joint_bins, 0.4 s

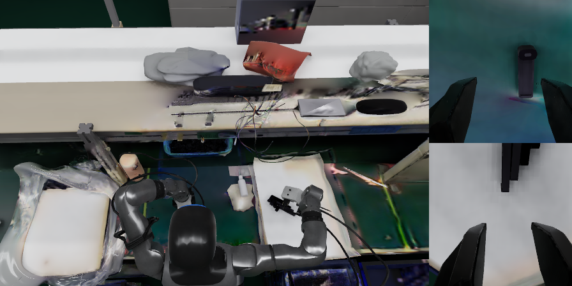R joints -4 -96 5 7 16 23 75, 185 -384 108, -2 -4 -100, 85 -53 0, 33. L joints -133 45 -133 -18 -18 -13 -41, 225 58 90, -2 -4 -100, -19 98 -3, 49. Camera -96 -29 1101, 51 -3 -86, -4 -100 1

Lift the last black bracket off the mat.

128 128 128 128 128 128 128 102 126 127 126 130 127 124 126 156
